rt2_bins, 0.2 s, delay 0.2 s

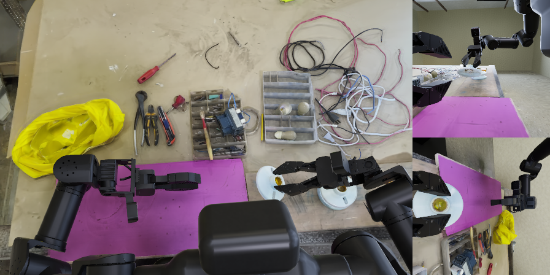R 289 -173 141, 6 87 -49, 100 -9 -3, 40. L 297 70 165, 0 -98 -18, 1 18 -98, 49. Camera -2 58 1188, 39 -2 -92, -8 -100 -1

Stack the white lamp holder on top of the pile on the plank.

0 126 111 131 116 129 123 255 128 128 128 128 128 128 137
